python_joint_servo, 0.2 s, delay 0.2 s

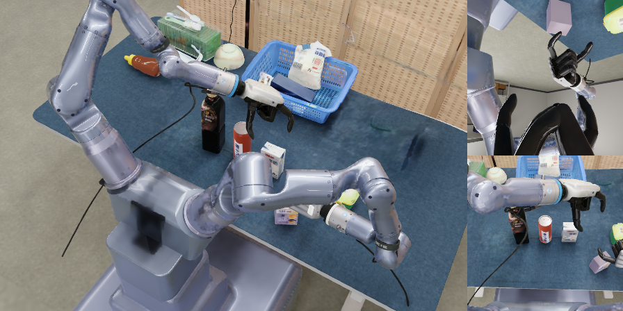R joints 37 -72 -31 -60 -131 105 -73, 275 -254 128, 63 21 -75, -32 95 -1, 90, tips -37 79 129, -49 152 135, -46 76 90, -56 72 72, -63 75 50. L joints -118 -55 -3 -117 15 33 -5, 277 -139 287, -59 -56 -58, 69 -72 0, 89, tips 30 77 130, 44 151 136, 39 78 83, 46 79 64, 56 80 46. Camera -506 -483 1207, 56 32 -77, 50 -87 0
right.servo_j([0.651, -1.265, -0.542, -1.054, -2.279, 1.834, -1.270])
right.gripper.move(0.090)
right.move_thumb(-0.037, 0.079, 0.129)
right.move_index(-0.049, 0.152, 0.135)
right.move_middle(-0.046, 0.076, 0.090)
right.move_ring(-0.056, 0.072, 0.072)
right.move_little(-0.063, 0.075, 0.050)
left.servo_j([-2.059, -0.961, -0.059, -2.046, 0.267, 0.579, -0.089])
left.gripper.move(0.089)
left.move_thumb(0.030, 0.077, 0.130)
left.move_index(0.044, 0.151, 0.136)
left.move_middle(0.039, 0.078, 0.083)
left.move_ring(0.046, 0.079, 0.064)
left.move_little(0.056, 0.080, 0.046)

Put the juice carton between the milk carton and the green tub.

right.servo_j([0.660, -1.368, -0.564, -0.942, -2.363, 1.861, -1.274])
right.gripper.move(0.095)
right.move_thumb(-0.037, 0.080, 0.129)
left.gripper.move(0.096)
left.move_thumb(0.030, 0.078, 0.130)
